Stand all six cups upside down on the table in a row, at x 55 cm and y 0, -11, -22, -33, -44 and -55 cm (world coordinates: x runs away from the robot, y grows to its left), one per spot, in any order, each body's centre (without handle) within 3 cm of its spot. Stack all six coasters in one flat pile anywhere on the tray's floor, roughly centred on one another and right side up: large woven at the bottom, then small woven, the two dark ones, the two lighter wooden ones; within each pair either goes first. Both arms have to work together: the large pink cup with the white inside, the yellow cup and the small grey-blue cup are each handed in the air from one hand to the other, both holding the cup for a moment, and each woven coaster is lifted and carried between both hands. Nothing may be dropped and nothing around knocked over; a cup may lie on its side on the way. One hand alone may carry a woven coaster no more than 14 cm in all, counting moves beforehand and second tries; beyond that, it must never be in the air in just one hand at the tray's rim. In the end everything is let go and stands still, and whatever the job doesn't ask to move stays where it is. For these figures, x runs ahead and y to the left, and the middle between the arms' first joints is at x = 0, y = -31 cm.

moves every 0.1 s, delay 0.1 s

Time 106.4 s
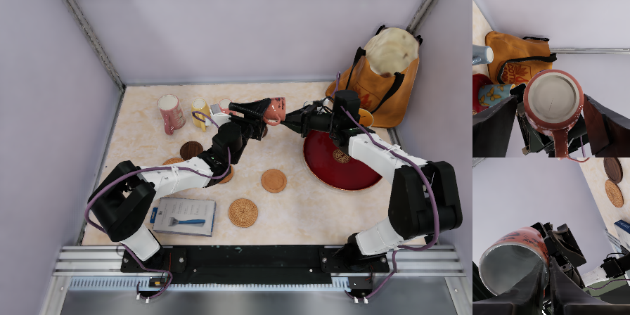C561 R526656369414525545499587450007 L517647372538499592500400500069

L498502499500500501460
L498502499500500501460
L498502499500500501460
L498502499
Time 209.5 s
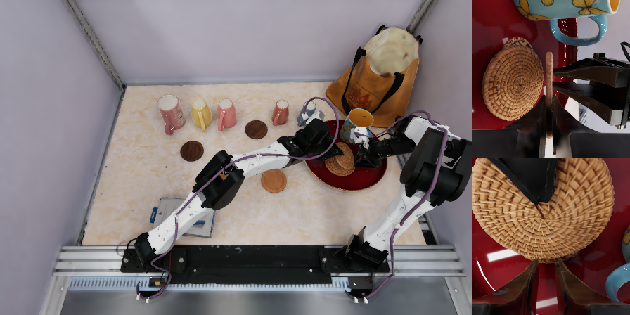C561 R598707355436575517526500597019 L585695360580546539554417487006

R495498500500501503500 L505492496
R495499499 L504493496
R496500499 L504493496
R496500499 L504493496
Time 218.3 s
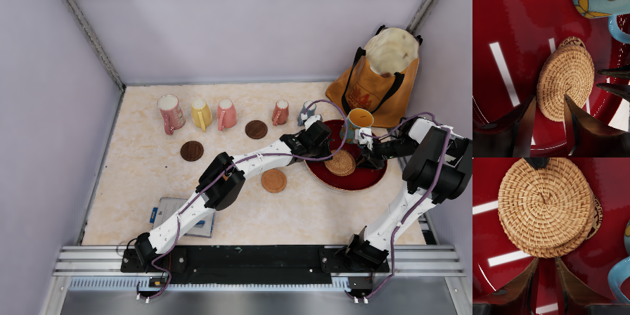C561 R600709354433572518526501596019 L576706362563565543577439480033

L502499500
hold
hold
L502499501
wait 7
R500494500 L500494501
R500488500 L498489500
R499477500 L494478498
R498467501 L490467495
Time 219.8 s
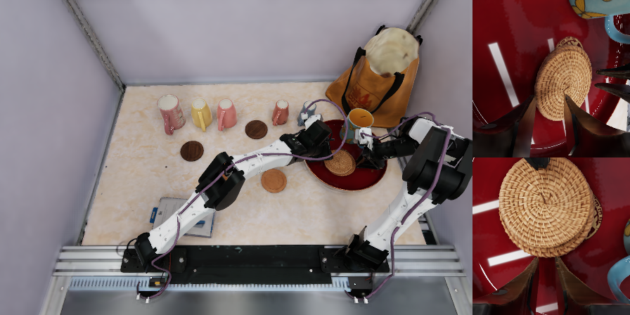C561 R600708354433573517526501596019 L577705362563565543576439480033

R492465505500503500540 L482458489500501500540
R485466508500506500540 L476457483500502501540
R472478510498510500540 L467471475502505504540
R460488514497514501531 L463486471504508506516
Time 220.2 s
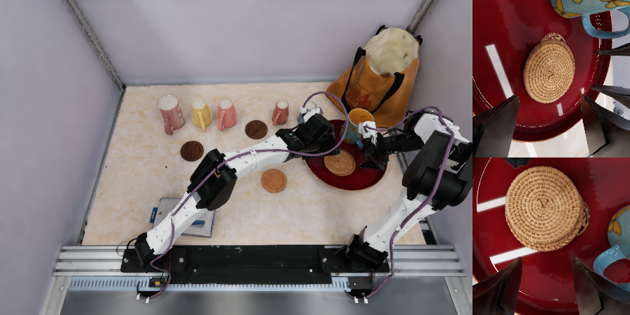C561 R599699355436574521529498596059 L573692360565563543575437478073

R465497513497512502526 L471501477503508507511
R466502516498515502513 L473504479505510506500
R468503522499518502500 L474505477506512506500
R462504523500520501500 L465508470506513508500
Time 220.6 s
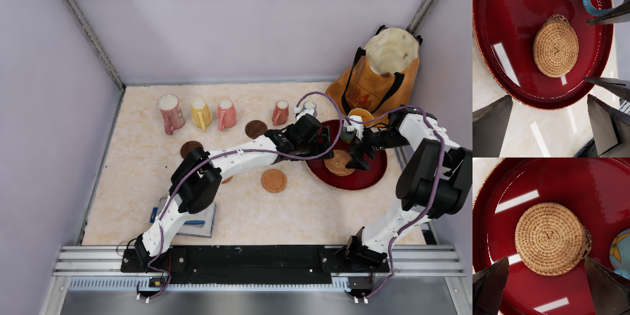C561 R588697357438575524538502593087 L563689353565565541576442471086

R457501527501520500500 L464500468508514507500
R458500530502522500500 L466494469509515505500
R460501532502524500500 L467495467509516505500
R474501528502520500500 L478499475507512504500
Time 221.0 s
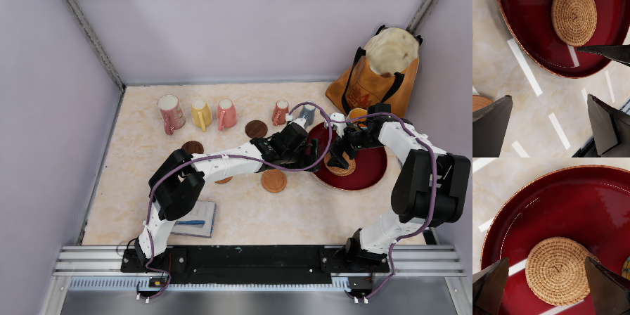C561 R574698360443576531551504586087 L551689344564567537576449460086

R473500529502520500500 L476504475506512506500
R471499529503520500500 L473508473506513507500
R463500529503521500500 L464511467506514509500
R468499524503516500500 L472508473505512507500
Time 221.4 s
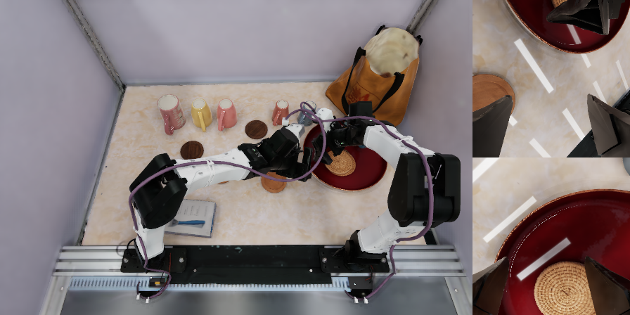C561 R567699364449577537563504578087 L544687339566566535573454450086

R469498526504518500500 L474504473506512506500
R470499528504520500500 L472506472506513507500
R463500530503522500500 L463512466506514509500
R467501527503517501500 L471511472504512508500
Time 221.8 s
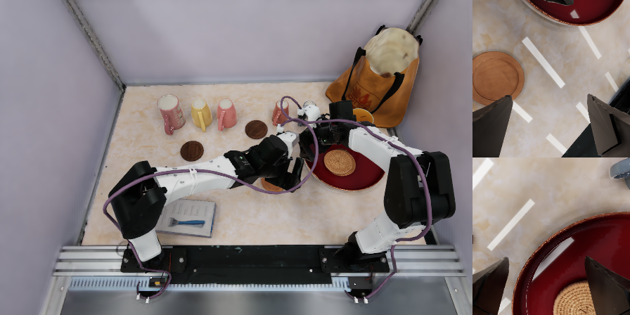C561 R555699368456579544574503568087 L534686330567567532568461438086

R467501530503519501500 L470509472504512508500
R467497535505521501500 L467512471504513510500
R459494539506522501500 L458518465504514512500
R463494534507517502500 L466517471503511511500
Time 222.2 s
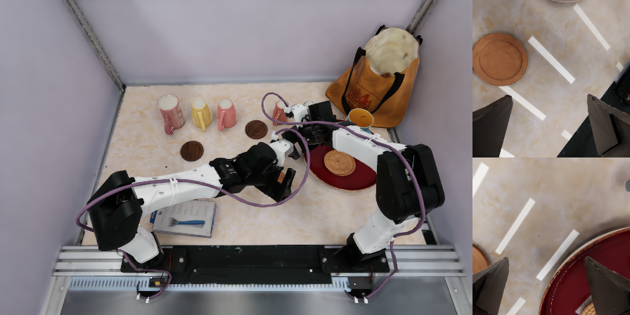C561 R546701370465581547582503557087 L527684324568567530563468429086

R464495533506518502500 L466515471503512511500
R465496533506520502500 L465516470503512512500
R458496536506522501500 L457521464503514514500
R464497528505517501500 L464520470502511512500
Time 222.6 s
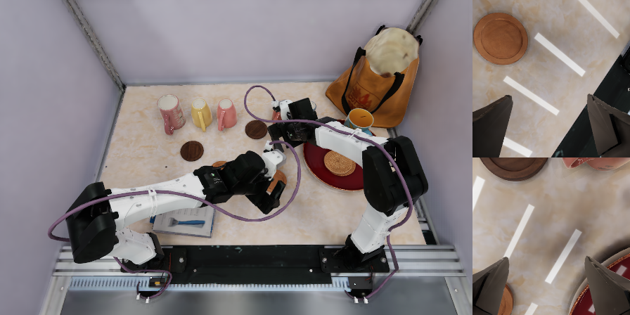C561 R535701376472581552589502545087 L518682316568568527556475421086

R466499523504516501500 L463518471503511512500
R471500522503518501500 L462519471503512513500
R467500525503519501500 L455522466504513515500
R472500521503515501500 L463520474502510514500
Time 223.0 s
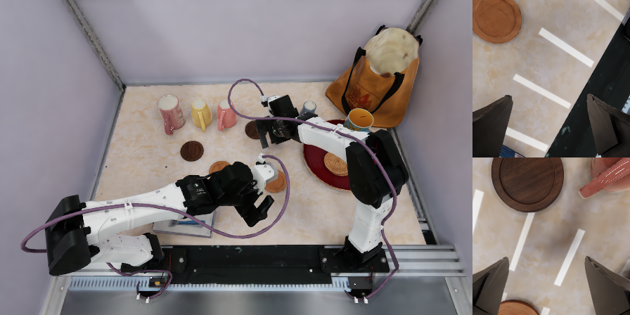C561 R525701380480580556594501534087 L510681308569569523548481414086

R472505518502513501500 L462520474503510514500
R476508518502514500500 L461522475503510515500
R476509521503513500500 L460525473503510516500
R478512519503511500500 L460522475503509515500
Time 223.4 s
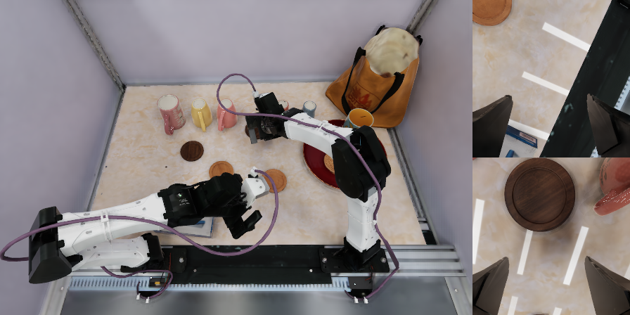C561 R519701383485581557597501525087 L503680302568570520540487409086

R483513516503508500500 L464521480503507514500
R487512516503507501500 L466524483502506515500
R489509516504506501500 L471524487502505514500
R489507515504505501500 L475524489501504514500
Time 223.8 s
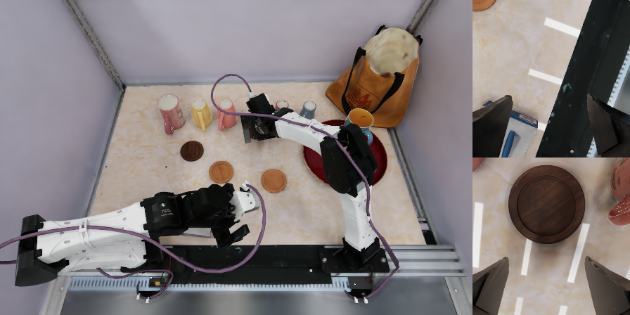C561 R515706386490582556598500519087 L495679294568572517531493405086

R490505515505504501500 L477524491501503513500
R490504514505503501500 L478523491501503513500
R490504514505503501500 L478522492501502512500
R490504514505503501500 L480521493501502512500
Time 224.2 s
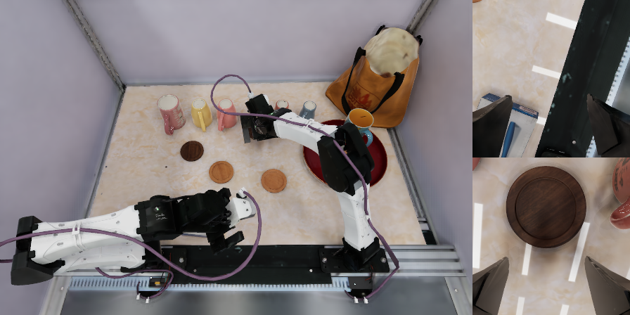C561 R515707386491582556599499517087 L491680292566573516528496404086

R490503514505503502500 L480521494500502511500
R490502514505503502500 L481521494500502511500
R490500514506503502500 L483521495500501511500
R490500514506503502500 L485521496500501511500
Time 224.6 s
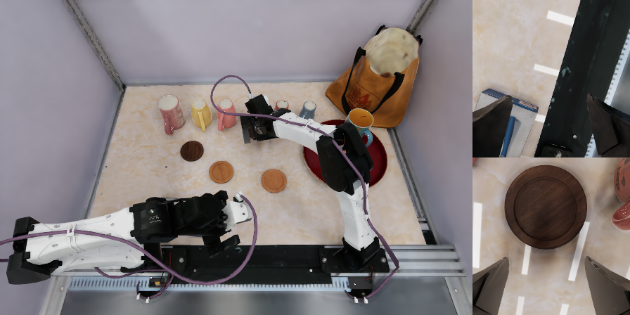C561 R515708387491582556599499517087 L489680290566574516526497404086

R490500514506503502500 L487521497500501511500
R490500512505502502500 L488521499500500510500
R491498509504501502500 L488520499500500510500
R494497505503501501500 L489520499500500510500
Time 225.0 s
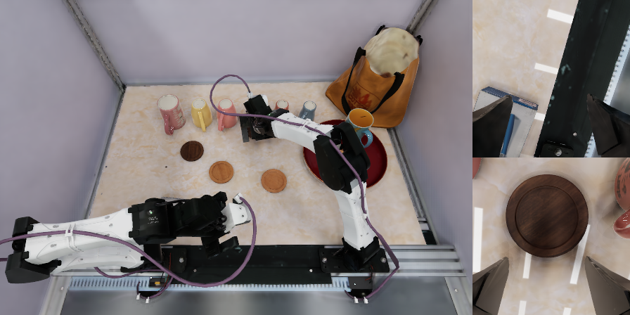C561 R514709389492581558599499515087 L488680290565575515526498403086

R497496503 L490518499499500509500
R499498502 L493513499499500507500
L496507500500500504500
hold
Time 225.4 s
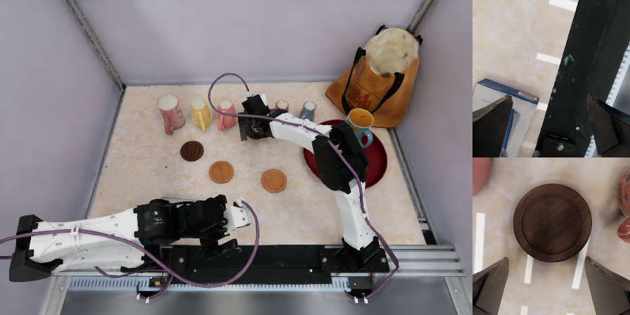C561 R512708390491579561599500514087 L485685289559580515526499403086

R501502498
R502503498
R502503498
R502503498
R502502498
R501502498
R501502498
R501502498
R502502498
R501502498
R501501498
R501501498
R501501498
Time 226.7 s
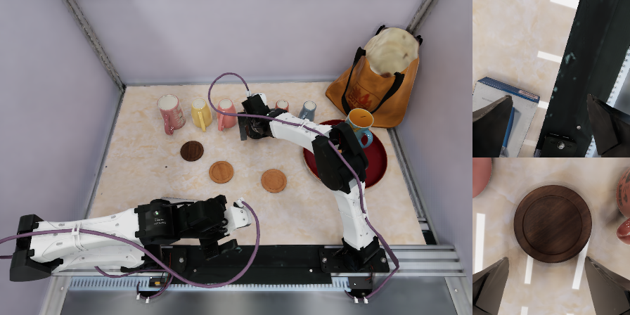C561 R512708390492579561599500514087 L485685289558580515526500403086

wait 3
R500502500
R501503500500502500500
R501504501500503500500
R501505501500505500500
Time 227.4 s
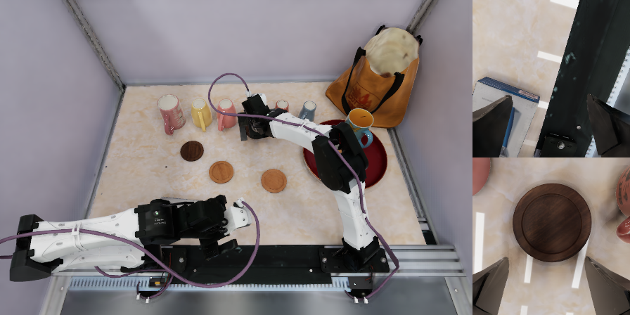C561 R512708390492579560599500514087 L485685289558580515526500403086

R501506501500506500500
R501505502500507500500
R500503502501507500500
R499502503501507501500
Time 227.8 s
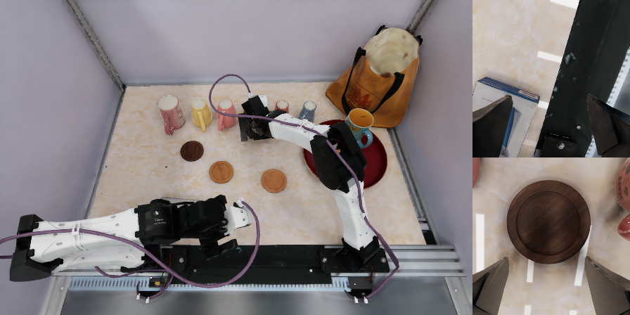C561 R513710390495580560600499509087 L485685289558580515526500403086

R498500504502506501500
R497499504502506501500
R497500505502505501500
R497501505502504501500
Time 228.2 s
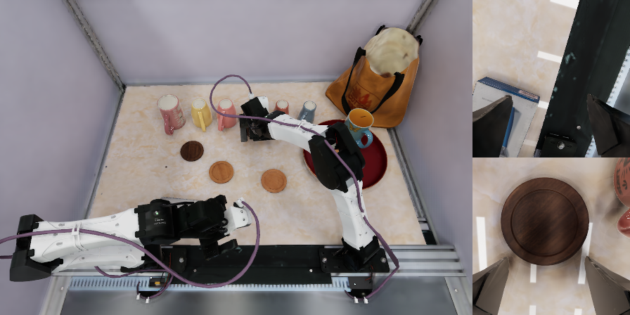C561 R513712390498580560600500505087 L485685289558580515526500403086

R498503506501503500500
R498504506
R498504509
R499504510
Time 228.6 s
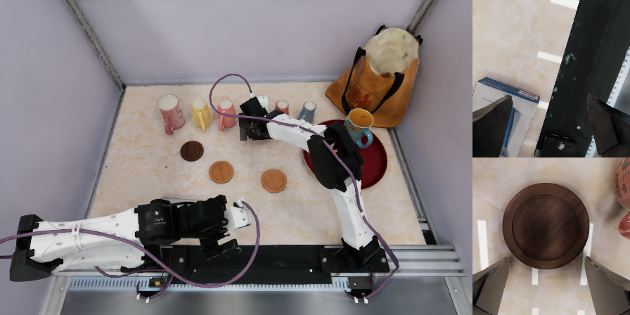C561 R513712391499579561600500503087 L485685289558580515526500403086

R499504508
R501504509
R502504509
R502504508
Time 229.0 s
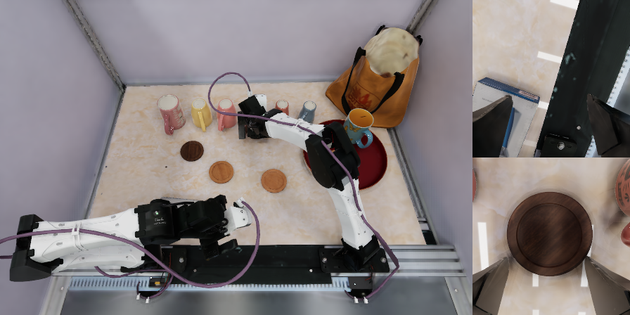C561 R512712393499579561600500502087 L485685289558580515526500403086

R501504508
R503504508
R503503507
R504503505
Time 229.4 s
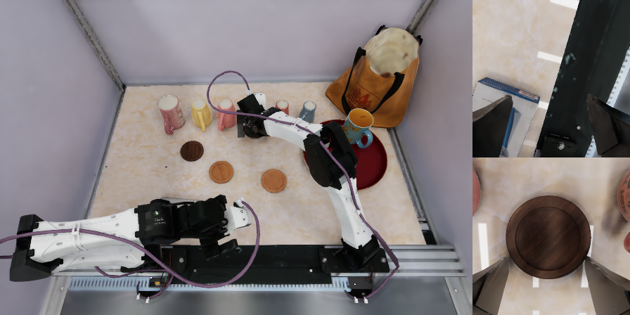C561 R511712395499579562600500502087 L485685289558580515526500403086

R504503503499500500460
R504502503499500500460
R504503503499500500460
R504502502499500500460
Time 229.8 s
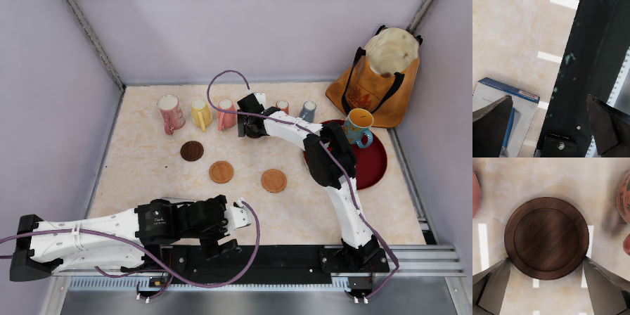C561 R511712395499579562600500502083 L485685289558580515526500403086

R502502501499500500460
R501502500
R500502499
R499502498
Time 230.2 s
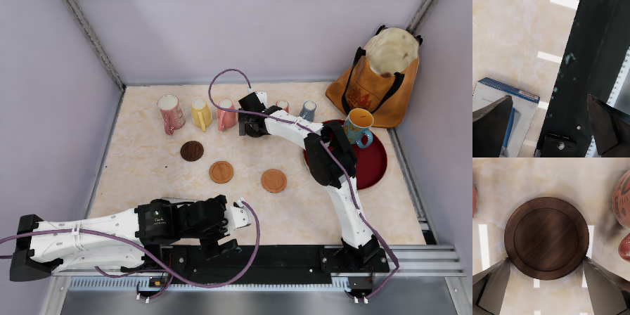C561 R512712396499579562600500501083 L485685289558580515526500403086

R499502498
R499502498
R499502498
R500502498
R500502498
R500502498
R500502498
R500502499
R500502499
R500502499
R500502499
R500502499
R500502499
R500502499
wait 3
R501502499500500500514
R501502499500500500505
R501502499500500500505
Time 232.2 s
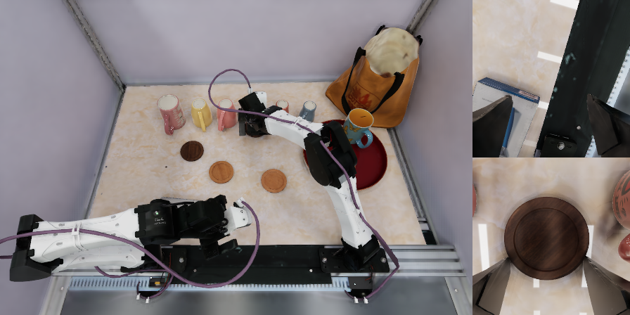C561 R512712396499579561600500502084 L485685289558580515526500403086

R501502499
R501502499
R501502499
R501502499
R501502499
R501502501
R501502503
R501502505
R501502507
R501502508
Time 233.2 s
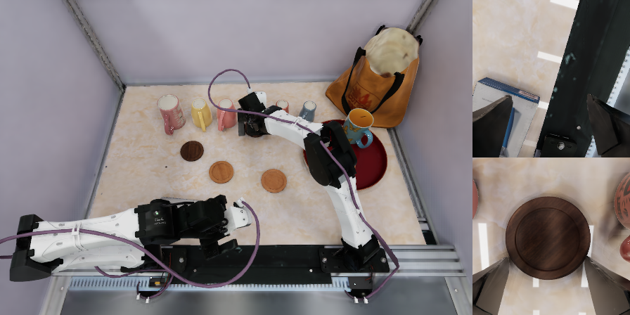C561 R512712396499579561600500502086 L485685289558580515526500403086

R501502509
R502502507
R502501506
R503501505500501500460
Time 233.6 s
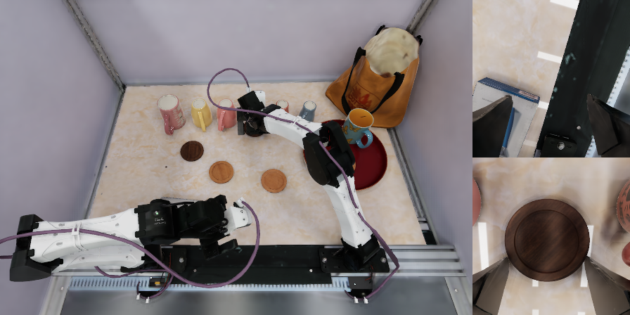C561 R511712397498579561600500503086 L485685289558580515526500403086

R503501505500501500460
R503501505500501500460
R503501505500501500460
R503501504501501500460
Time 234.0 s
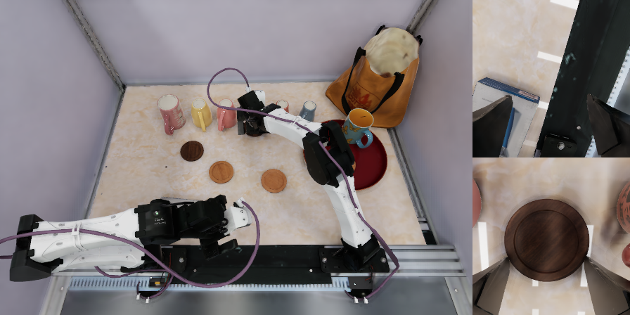C561 R511712398498579561600500503085 L485685289558580515526500403086

R503501504
R503501503
R503501503
R503501503
R503501503
R503502503
R503501503
R503501503
R503496503
R503490503
R504479503
R504468502
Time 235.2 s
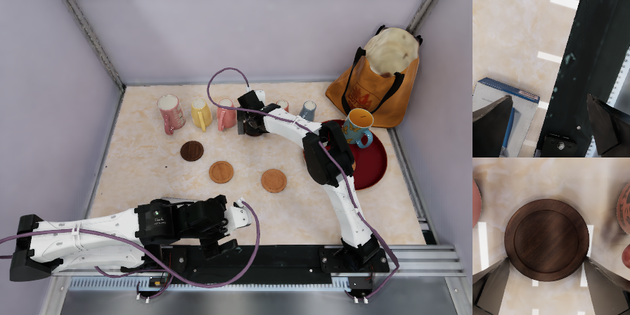C561 R511712398498580560600500503085 L485685289558580515526500403086

R509459498
R512450496503501501490
R519440490505501503490
R529429483506502503490
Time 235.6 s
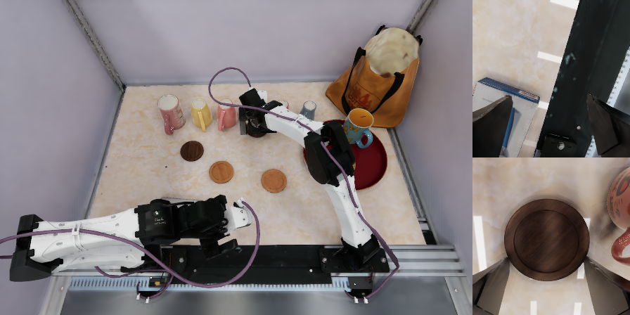C561 R514711396501583556600497502085 L485685289558580515526500403086

R523431488508501504490
R526425487510501504490
R529426484510501504490
R539429473507501503490
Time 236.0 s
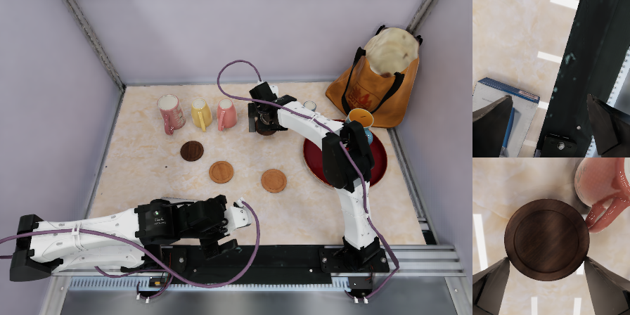C561 R522701391502583556600498501085 L485685289558580515526500403086

R529438482508501503490
R530435482508501503490
R533439477508501502490
R543442467505501501490
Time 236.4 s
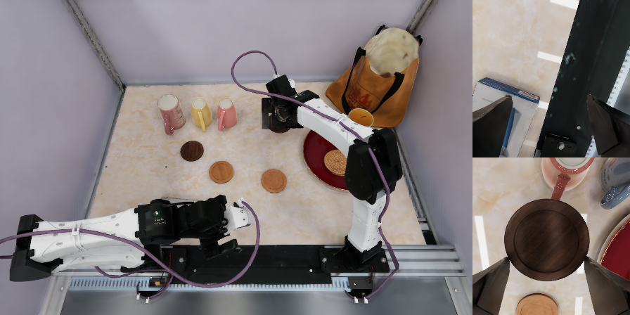C561 R533687384502582557600499498085 L485685289558580515526500403086

R546446466506501501490
R545451472507501502490
R540462475507500502490
R537477476506499501490
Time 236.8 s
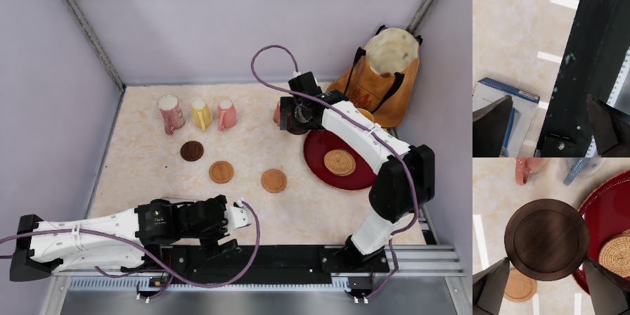C561 R547677375503582557600499496085 L485685289558580515526500403086

R537487476506499501490
R536490478507499501490
R533493485509499502490
R530495492511499502490
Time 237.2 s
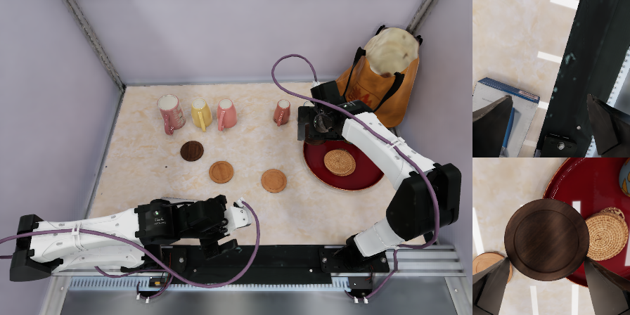C561 R560679365505585552600497494085 L485685289558580515526500403086

R529500495512499502490
R528504496512499502490
R527506498513499502490
R526505501514498501490
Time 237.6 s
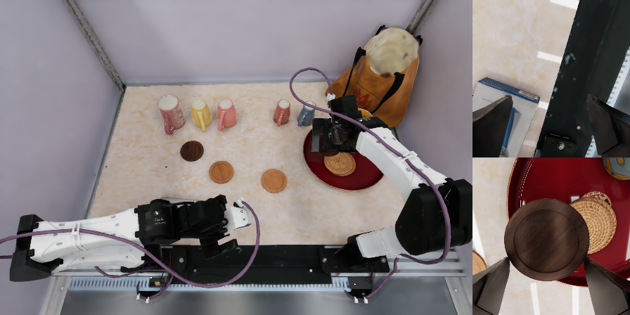C561 R571687358506586550600498492085 L485685289558580515526500403086

R526505503514498501490
R525504505514498500490
R520500508514498500490
R515499510515497500490
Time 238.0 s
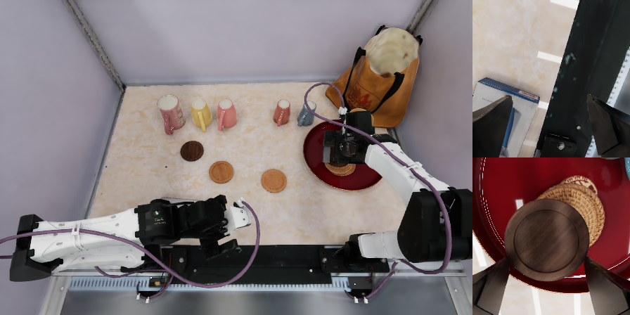C561 R581697353506587550599499490085 L485685289558580515526500403086

R511497512515497500490
R510496512514497500490
R507490514514497499490
R504489516514498499490
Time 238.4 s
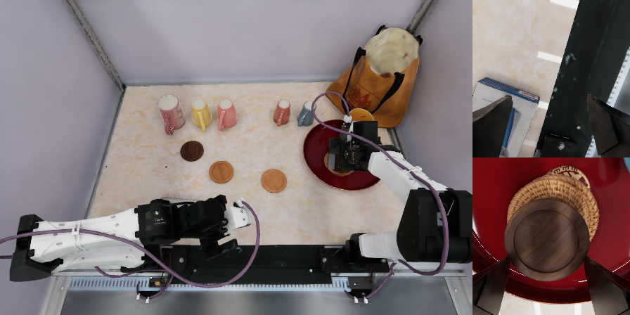C561 R585703351505586551600500490085 L485685289558580515526500403086

R502490515513498499490
R502492513512498499490
R502493513511499499490
R502492513510499499490
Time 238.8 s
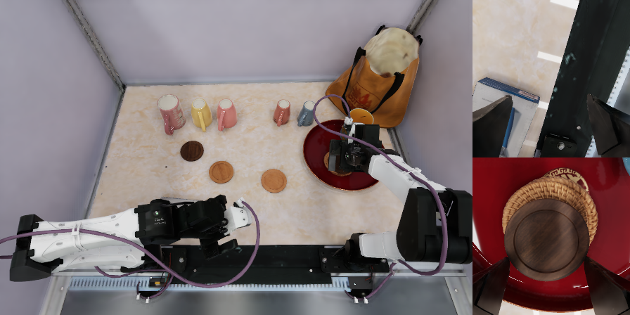C561 R586705351505585553600500491085 L485685289558580515526500403086

R501493513510499499490
R501495512509499499490
R501495511509499499490
R501492512509499499490
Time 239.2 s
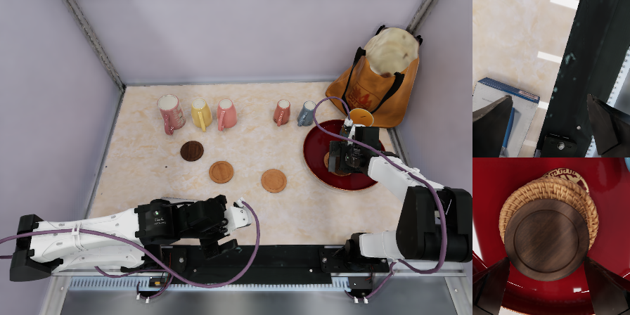C561 R586707352504584554600500491085 L485685289558580515526500403086

R501489512509499499490
R501488511509499499490
R500488511508499499490
R500488511508499499490
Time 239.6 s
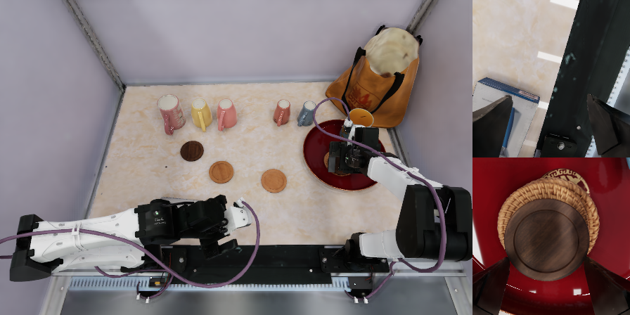C561 R586707352504584555600500492085 L485685289558580515526500403086

R500488510508500499490
R500489508507500499490
R500491505505500499490
R500493504503500499490
